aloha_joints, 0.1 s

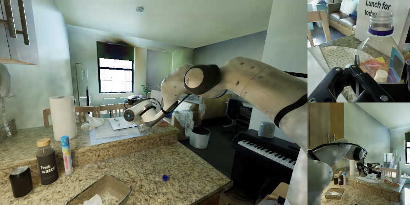R joints 5 59 13 -69 -111 124 -53, 891 45 251, 76 -61 -22, -63 -78 0, 58. Camera -10 465 540, 85 -49 -19, -49 -87 3
[0.086, 1.028, 0.223, -1.196, -1.941, 2.159, -0.930, 0.66]

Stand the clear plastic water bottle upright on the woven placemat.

[0.082, 1.027, 0.226, -1.200, -1.936, 2.164, -0.935, 0.21]
